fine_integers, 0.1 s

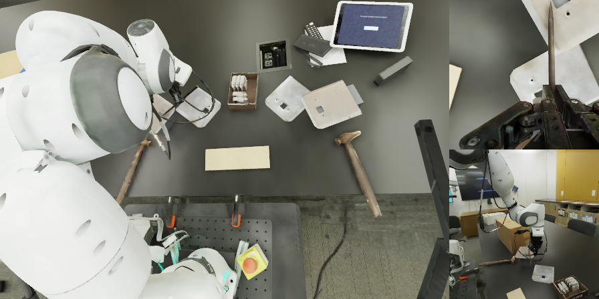R 578 140 171, -4 8 -100, 92 38 0, 10. Camera 147 -203 954, 28 20 -94, 3 -98 -20
57845,13991,17088,-17014,-25483,-753,984

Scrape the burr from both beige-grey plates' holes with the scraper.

57867,14208,17087,-16990,-25628,-777,0
